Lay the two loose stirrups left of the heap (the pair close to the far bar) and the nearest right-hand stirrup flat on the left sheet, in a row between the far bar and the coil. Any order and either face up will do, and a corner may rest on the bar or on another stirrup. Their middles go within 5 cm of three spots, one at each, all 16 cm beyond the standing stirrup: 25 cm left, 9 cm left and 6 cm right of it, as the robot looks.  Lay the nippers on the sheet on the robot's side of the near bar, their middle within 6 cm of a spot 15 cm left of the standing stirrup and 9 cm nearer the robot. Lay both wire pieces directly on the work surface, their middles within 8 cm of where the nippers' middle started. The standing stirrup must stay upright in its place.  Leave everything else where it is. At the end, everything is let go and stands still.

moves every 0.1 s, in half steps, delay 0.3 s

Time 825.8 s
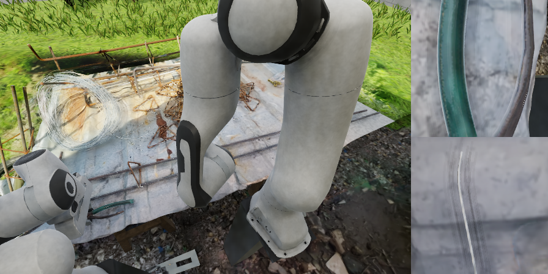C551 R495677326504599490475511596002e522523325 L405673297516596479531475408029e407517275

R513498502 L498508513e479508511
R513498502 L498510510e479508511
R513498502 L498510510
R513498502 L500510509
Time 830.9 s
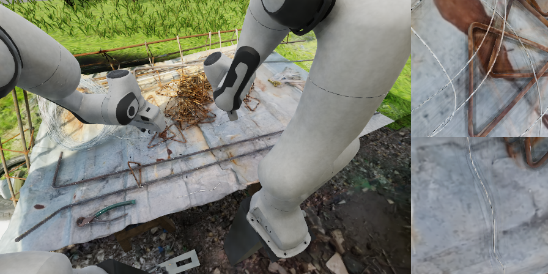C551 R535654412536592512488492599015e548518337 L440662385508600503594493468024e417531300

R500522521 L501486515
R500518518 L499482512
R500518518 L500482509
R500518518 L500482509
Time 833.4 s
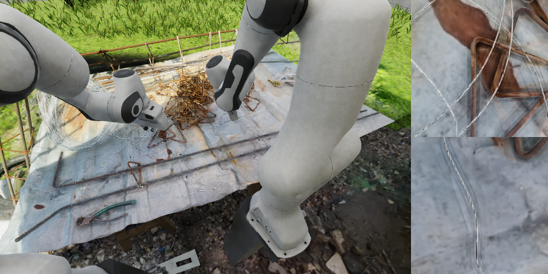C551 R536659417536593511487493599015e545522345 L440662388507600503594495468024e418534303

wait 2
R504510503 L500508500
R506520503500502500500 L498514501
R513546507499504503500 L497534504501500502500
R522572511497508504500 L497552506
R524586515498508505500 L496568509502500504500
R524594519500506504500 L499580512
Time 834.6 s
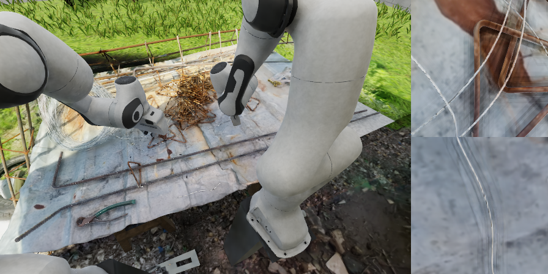C551 R540668415535594507489497599015e544525350 L439671386505600502595496468024e419537306

R504530525506500499500 L504532525
R503530523507500501500 L504528525
R505530522507500501500 L503526523
R505530522507500501500 L503526523
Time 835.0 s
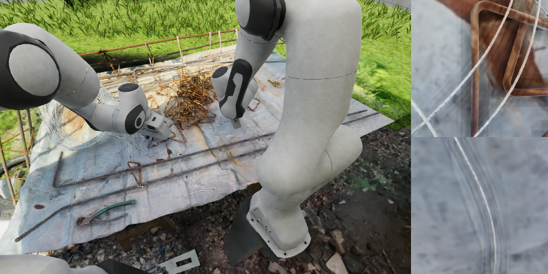C551 R541672416535594506490498599015e542528354 L439676386506600502594495468024e419541309

R504530520506500499500 L502524521
R504530520506500499500 L504522520
R504528520506500499500 L504520520
R502524521507500501500 L504518520
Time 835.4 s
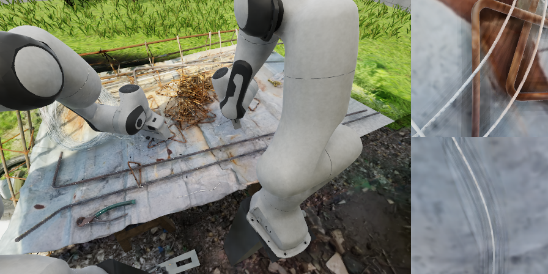C551 R542673416535594506490497599015e542529355 L439677386505600502595495468024e419542310

R501522520507500501500 L504516520
R501522520507500501500 L504516520
R501520515 L503516519
R499518512 L502512512
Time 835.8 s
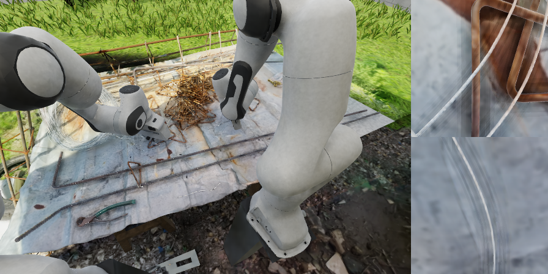C551 R542674417534594507489496599015e542530356 L440678387505600502595496468024e420543310

R499514507 L502508508
R498512505
R500512504
R500512504 L499494498
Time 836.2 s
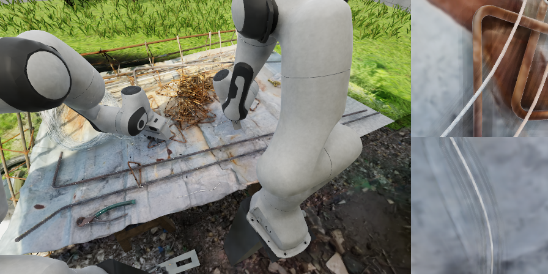C551 R542675418534594509490494599015e541531357 L440680389505600503594496467024e420544312

R500512504 L498494496
R499512503 L498496496
R499512503 L498496496
R499512503 L498496496
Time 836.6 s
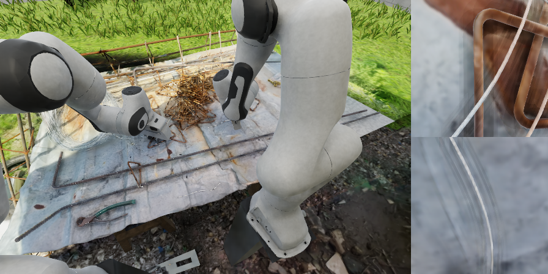C551 R542675418534594509490494599015e541531357 L440680390505600504595496468024e420545312

R499512503 L498496496
R499512503 L498496496
R499512503 L500496496
R499512503 L500496496
R499510503 L500496496
R499510503 L500496496
R499510503 L500496496
R499510503 L499498494
R499512503 L499498494
R499512503 L500500496
R499510503
R499510503
R499510503
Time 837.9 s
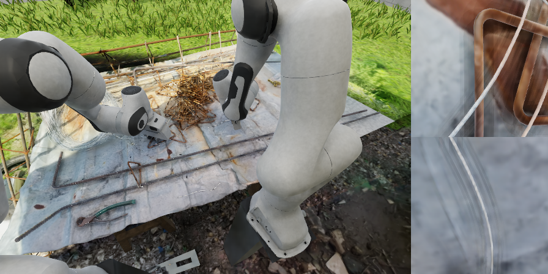C551 R542675418534594509490494599015e541531357 L440680389505600504594496467024e420545312

R499510503
R497506504 L500500500500500500489
R496502502 L500500500500500500489
R496502502499500498494 L500500500500500500494
R496504502499500498494
R496504502499500498493
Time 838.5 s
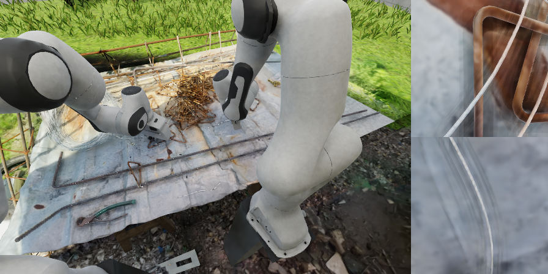C551 R542675418534594509490494599015e541531357 L440680389505600504594496467008e420544312

R498506496497500499505
R498504496 L500500500500500500495
R498504496 L500500500500500500495
R498504496499500498494 L500500500500500500495
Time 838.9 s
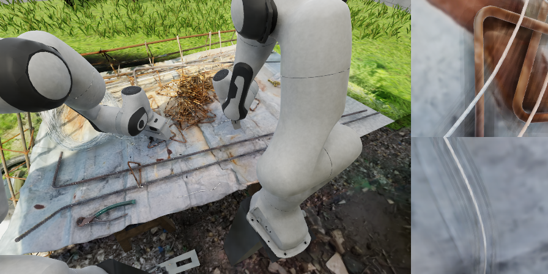C551 R542675419534593509490494599005e541531357 L440680389505600504594496467005e420544312

R498504496499500498494
R500504496
R500504496
R500504496
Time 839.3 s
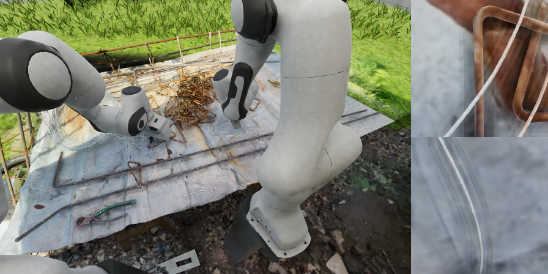C551 R542675419534593510489494599000e541531357 L440680389505600504594496467005e420544312

R500504496
R500504496
R500504496
R500504496
R500504496
R499498494 L500488500
R501490493 L500476500
R502472487 L500440500
R501454481 L499408498
R498430471 L468386479497498499496
R495408462 L439376458496494497496
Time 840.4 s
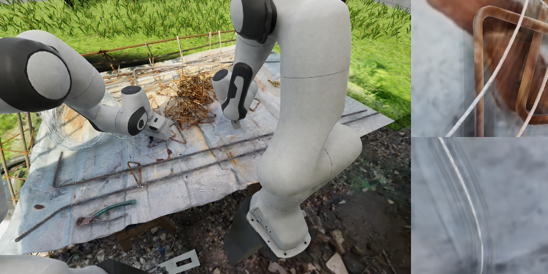C551 R542675419535593509489494599000e541531357 L440678389505600504594497467005e420542310

R493400456 L398408432495492496496
R491400453 L369442411494492494496
R494416455 L354474401494492494496
R497432461 L354492397494490494496
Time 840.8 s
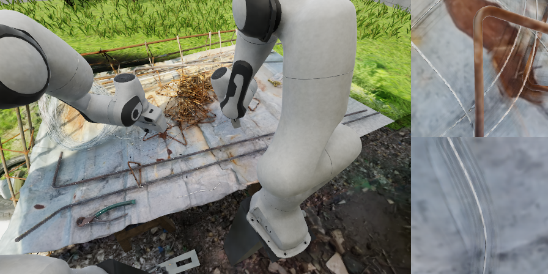C551 R541671418536593509490494599000e542528354 L435665389504600505595498469005e418535304

R501452468 L360496403496490493496
R503464476 L363494410499492494496
R503472480 L363490414501492493496
R505474484 L360490416502492495496
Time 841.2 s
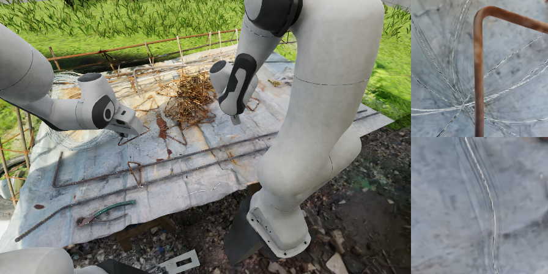C551 R539662414536593509490494599000e545523346 L410660374504600501597496477005e410526293

R503474485 L358488417502492495496
R503474485 L358490417503492496496
R502474487 L362494420503492496496
R502478492 L364498423502492495496
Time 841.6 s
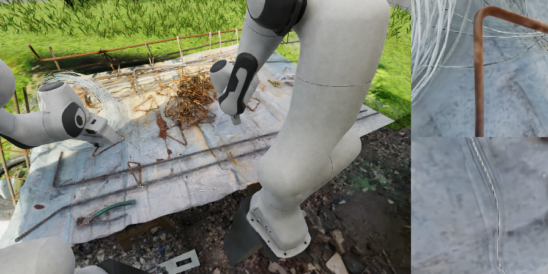C551 R540662413536593509490494599000e546521344 L388660361506600499598494483005e404523286

R503484496 L390526439502494495496
R502492499 L413554451503496496496
L446576472
R502506504 L469592489
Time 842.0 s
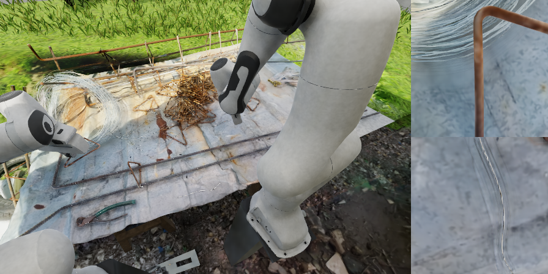C551 R540659412535593509489494599000e547520342 L366660348507600500599493489005e398522282

R502506504 L487592500
R500506504 L492586506503504496496
R499506503 L490566512
R497506504 L489550517
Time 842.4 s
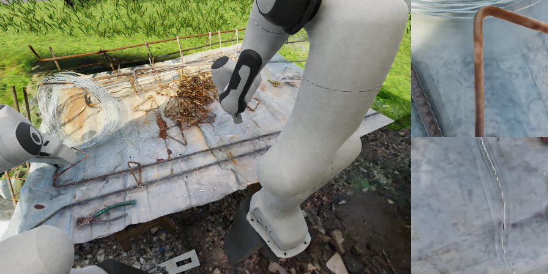C551 R540658411535593509490494599000e548519341 L361669342507600499599493490005e392526285

R497506504 L488536520
R499506503 L488528520
R500506504 L487522518505502497514
R500506504 L489518517505502497512
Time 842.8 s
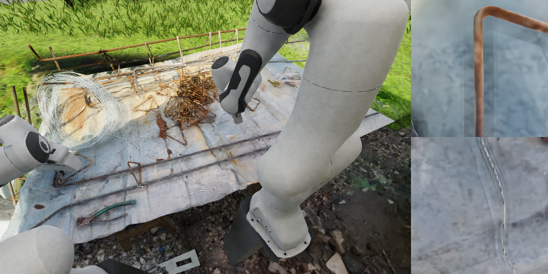C551 R540658411535593509490494599000e548519341 L361676341508600499599492489005e389530289

R498504505 L489516517505502497512
R498502505 L491514516
R499500507 L493514517
R498500505 L493514517
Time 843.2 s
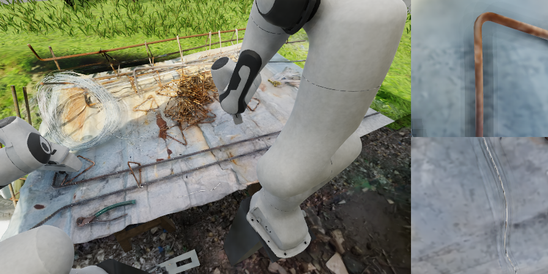C551 R540659411535593509490495599000e548519341 L361676342508600499599492489017e388531290

L494514514
L494512510
L497510506
L499504503
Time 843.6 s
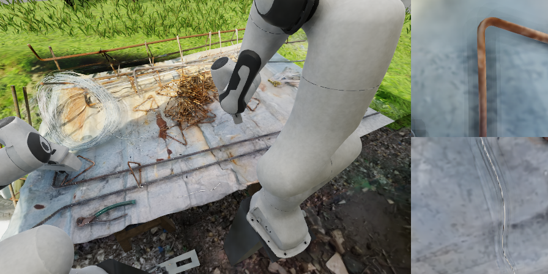C551 R540659412535593509490495599000e548520342 L360677343509600500599492489017e388531290

hold
L502496499
L501496497
L501496497
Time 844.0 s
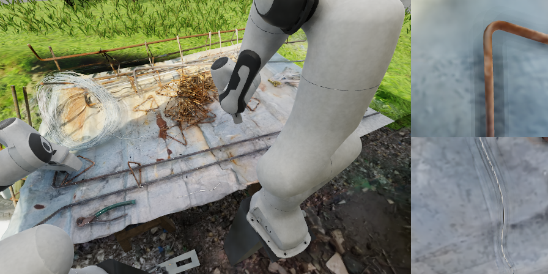C551 R540659412535593509489495599000e548520342 L359679344509600501599491488017e386533291

L501496497
L501496497
L501496497
L501496497
L501496497
L501496497
L501496497
L501496497
L501496497
L501496497
L503498496
L503498496
L503500496
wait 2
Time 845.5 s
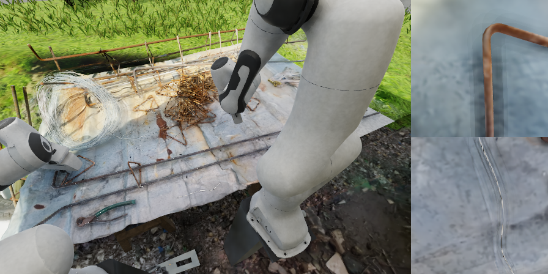C551 R540659412535593509490494599000e548520342 L359678344509600501599491488017e386533291

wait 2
R499500503497500504514 L498486501
R496500505497500506506 L498474501
R491502514492500515508 L506438506
R486502521489498522500 L517406511498502501500
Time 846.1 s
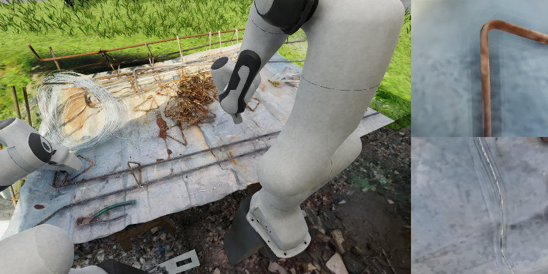C551 R540659412535593509490494599000e548520342 L360678344509600501599491488017e387532290

R481502528486496528511 L562404535496510502500
R478502535484494529507 L605414557494516506500
R478502535486494525509 L641438572493522508500
R479502532487492523505 L658460579492526511500
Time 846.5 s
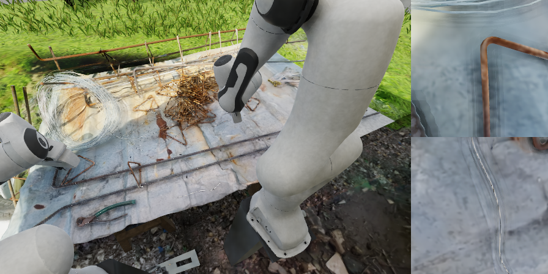C551 R539659413526596505492497600008e549520343 L360669346508600502599492486017e391528288

R481504524492492518506 L655474578492526511500
R483504518493494513500 L646480578492526511500
R486504512495494507500 L638482585492524511500
R487502509496494505500 L635480591492524511500
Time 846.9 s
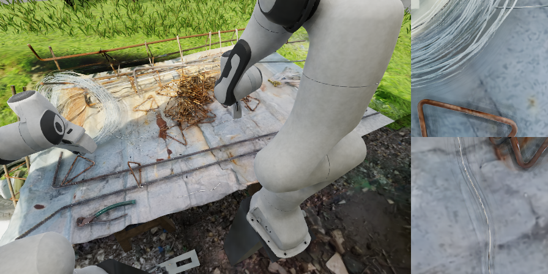C551 R537659417516599500492501600014e550521344 L380661357505600501597495476017e401523286

R489502508496494505500 L636480597492524511500
R490500507497494504500 L638484601492524511500
R492500506497494504500 L639490603493524513504
R494500506 L638496605493524513500
